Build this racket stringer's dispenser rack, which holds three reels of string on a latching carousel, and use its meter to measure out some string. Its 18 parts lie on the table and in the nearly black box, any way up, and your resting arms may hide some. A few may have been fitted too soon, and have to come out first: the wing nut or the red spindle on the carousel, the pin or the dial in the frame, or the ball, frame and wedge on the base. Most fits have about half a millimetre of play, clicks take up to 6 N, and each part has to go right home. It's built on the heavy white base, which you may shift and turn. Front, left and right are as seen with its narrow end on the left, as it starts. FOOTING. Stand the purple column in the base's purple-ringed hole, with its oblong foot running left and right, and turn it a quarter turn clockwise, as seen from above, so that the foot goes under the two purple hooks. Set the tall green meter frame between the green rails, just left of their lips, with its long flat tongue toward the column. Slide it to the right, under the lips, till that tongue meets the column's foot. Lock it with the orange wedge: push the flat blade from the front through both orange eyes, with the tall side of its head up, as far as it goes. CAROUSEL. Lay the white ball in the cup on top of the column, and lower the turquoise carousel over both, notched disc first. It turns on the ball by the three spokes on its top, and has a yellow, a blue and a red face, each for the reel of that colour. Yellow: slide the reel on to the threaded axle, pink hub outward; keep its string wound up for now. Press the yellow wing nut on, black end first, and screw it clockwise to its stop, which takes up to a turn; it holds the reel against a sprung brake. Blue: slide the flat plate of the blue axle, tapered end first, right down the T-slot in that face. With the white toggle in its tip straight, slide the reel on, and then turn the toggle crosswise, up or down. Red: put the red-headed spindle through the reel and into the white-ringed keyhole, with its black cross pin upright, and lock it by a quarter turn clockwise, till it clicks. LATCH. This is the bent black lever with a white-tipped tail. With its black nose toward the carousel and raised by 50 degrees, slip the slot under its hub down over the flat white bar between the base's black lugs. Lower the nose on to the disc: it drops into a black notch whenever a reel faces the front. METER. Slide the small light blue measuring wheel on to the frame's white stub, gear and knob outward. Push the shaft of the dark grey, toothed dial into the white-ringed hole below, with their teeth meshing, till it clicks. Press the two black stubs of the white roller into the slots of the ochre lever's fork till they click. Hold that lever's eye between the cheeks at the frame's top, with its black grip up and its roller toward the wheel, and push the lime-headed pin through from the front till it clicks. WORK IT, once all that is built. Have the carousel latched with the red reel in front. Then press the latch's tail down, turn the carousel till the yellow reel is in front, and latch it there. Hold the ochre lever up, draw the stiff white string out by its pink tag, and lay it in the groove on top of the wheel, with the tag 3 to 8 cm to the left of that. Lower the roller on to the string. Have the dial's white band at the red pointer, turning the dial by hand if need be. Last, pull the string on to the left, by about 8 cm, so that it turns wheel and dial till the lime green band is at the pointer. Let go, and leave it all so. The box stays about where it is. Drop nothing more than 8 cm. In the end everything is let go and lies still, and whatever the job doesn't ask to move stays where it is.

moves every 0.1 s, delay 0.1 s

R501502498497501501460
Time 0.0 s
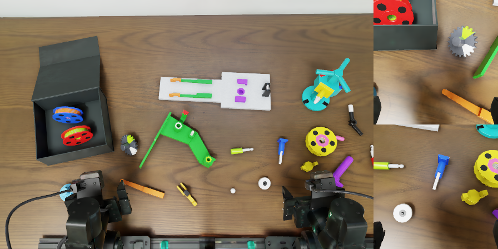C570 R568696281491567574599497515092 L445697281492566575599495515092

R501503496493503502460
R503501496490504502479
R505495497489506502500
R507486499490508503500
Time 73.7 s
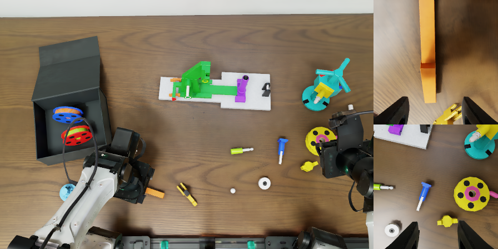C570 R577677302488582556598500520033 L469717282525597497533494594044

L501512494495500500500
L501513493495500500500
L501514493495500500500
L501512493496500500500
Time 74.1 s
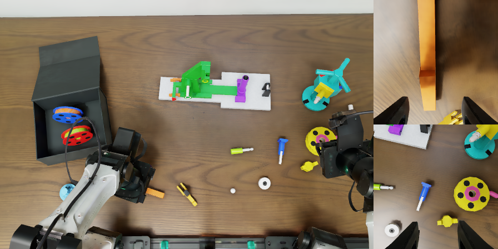C570 R577677302488582556598500520033 L469720282525597496532496595044

L501509492496500500500
L500506492496500500500
L501505492496501500500
L501505493496501500500
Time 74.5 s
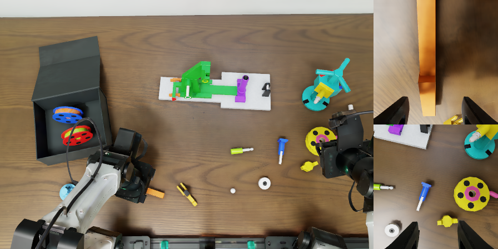C570 R577677302488582556598500520033 L469721282525597495531497595044

L501505493496501500500
L501503494
L501502495
L501501497
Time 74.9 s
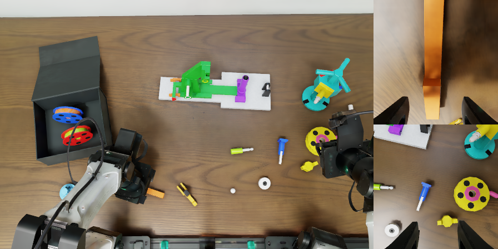C570 R577677302488582556598500520033 L469722281524597493531499595044

L501500498
hold
hold
L502503500
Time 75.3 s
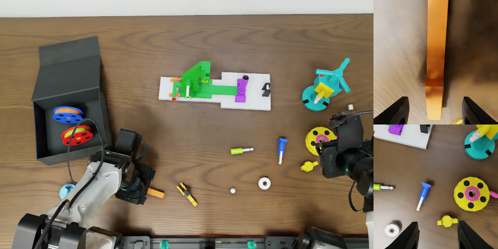C570 R577677302488582556598500520033 L469723281524597492531500595044

L502506500
L502508499
L503509498
L503509498
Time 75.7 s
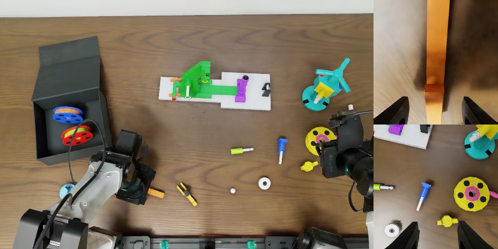C570 R577677302488582556598500520033 L469725281525597492531500595044

L503508498
L502505499
L502502500
L502501500
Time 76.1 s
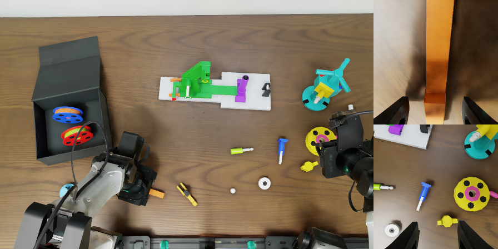C570 R577677302488582556598500520033 L470727280525597492531500595044

L502501500
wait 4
L502501500501500500460
L502501500501500500460
L501501498500500500479
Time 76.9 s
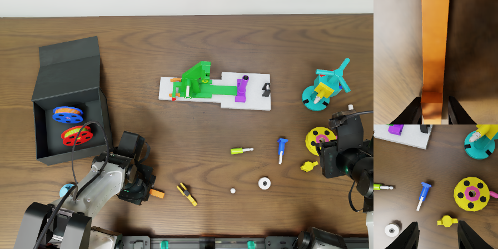C570 R577677302488582556598500520033 L470727281525597492531499595018

L500501498500500500487
L500501498500500501487
L500501498500500500487
hold
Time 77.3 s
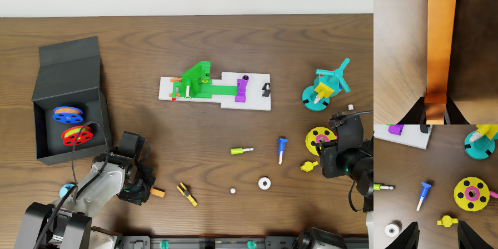C570 R577677302488582556598500520033 L470727281525597492531500595014

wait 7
R495502501500499497500 L500488505502499500490
R490505501500497495500 L500474512504498499490
R488507501500497493500 L501465520507498498490
R485511499501498492500 L508457530511503499490
